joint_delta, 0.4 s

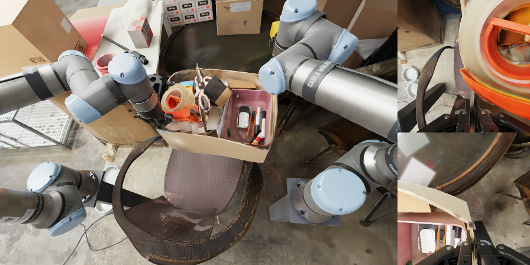R joints -52 -77 -122 -71 90 41, 377 -354 201, -1 0 -100, -6 -100 0, 6. L joints -139 -87 -109 -76 95 -42, 209 75 227, 4 10 -99, -14 -99 -10, 9. Camera -122 -203 848, 43 18 -89, 8 -98 -16

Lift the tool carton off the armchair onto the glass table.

R377339643519496378494 L571376629503504572491
